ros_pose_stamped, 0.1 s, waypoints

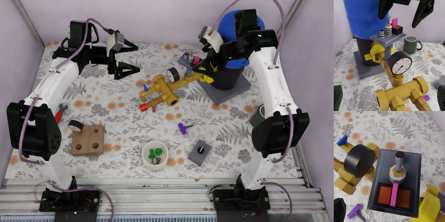R 410 -147 308, 34 65 -68, 90 -43 3, 92. L 403 76 312, 11 -97 -22, -99 -12 1, 92. Camera -161 4 956, 49 -4 -87, -1 -100 4
right_pose: {position: {x: 0.4096, y: -0.1468, z: 0.3079}, orientation: {x: -0.774, y: -0.492, z: -0.344, w: 0.200}}
right_gripper: {position: 0.0919}
left_pose: {position: {x: 0.4034, y: 0.0764, z: 0.3124}, orientation: {x: 0.585, y: -0.516, z: 0.465, w: 0.420}}
left_gripper: {position: 0.0924}

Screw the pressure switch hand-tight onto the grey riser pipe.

right_pose: {position: {x: 0.4101, y: -0.1477, z: 0.3066}, orientation: {x: -0.777, y: -0.491, z: -0.342, w: 0.196}}
right_gripper: {position: 0.0932}
left_pose: {position: {x: 0.4028, y: 0.0755, z: 0.3122}, orientation: {x: 0.585, y: -0.517, z: 0.462, w: 0.421}}
left_gripper: {position: 0.0928}
